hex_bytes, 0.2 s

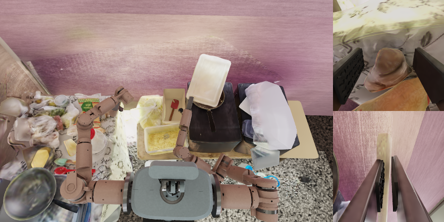R 150 1035 642, 26 -24 93, -10 -97 -22, 7. L -388 1295 688, -34 94 3, -13 -2 -99, 59. Camera 1506, 0 88 48, 100 0 0

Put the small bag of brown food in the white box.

800800800800800800FFF80680C84080380280A596
